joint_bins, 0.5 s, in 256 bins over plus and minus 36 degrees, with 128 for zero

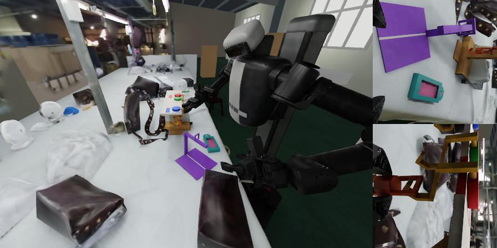R joints 58 -57 -15 -130 -40 -15 5, 366 -235 221, 83 52 -20, 53 -85 1, 28. L joints 62 38 26 -132 15 -3 -58, 187 189 141, 25 -84 -49, -96 -29 1, 92. Camera 482 658 662, -15 -84 -52, -98 18 -1

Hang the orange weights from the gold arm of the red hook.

122 126 131 131 126 129 128 0 128 128 128 128 128 128 128 254
